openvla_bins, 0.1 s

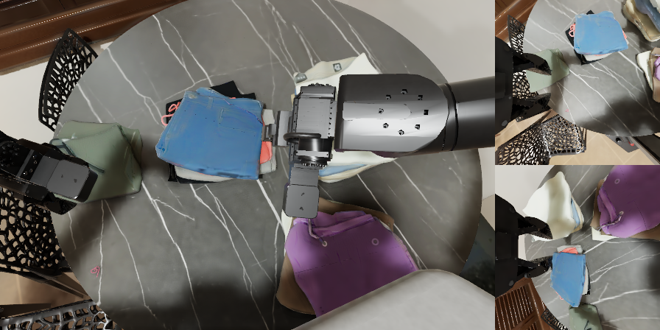R 77 -55 656, -4 -1 100, -100 -9 -4, 45. L -332 50 637, 4 31 95, -31 91 -29, 46. Camera 844, 0 -42 -91

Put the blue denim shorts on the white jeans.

128 128 128 128 128 128 127 128 128 128 128 128 128 127
